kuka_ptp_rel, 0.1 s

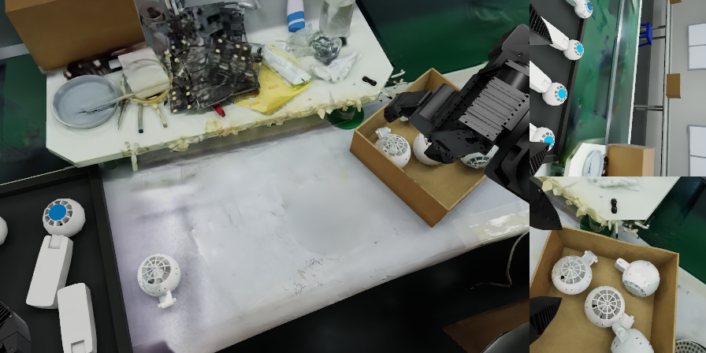R joints 119 -83 -98 -155 -149 -55 -65, 338 -389 125, 41 -23 -88, -91 -21 -36, 69. L joints 1 9 10 -158 15 77 -4, 474 230 230, 95 -14 -27, -15 -99 -2, 94. Camera 173 49 730, 37 -32 -88, -65 -76 0

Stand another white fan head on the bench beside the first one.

R: PTP_REL {A1 0.74, A2 -0.87, A3 0.64, A4 0.53, A5 0.77, A6 -0.46, A7 0.31}
R: GRIP(69.1)
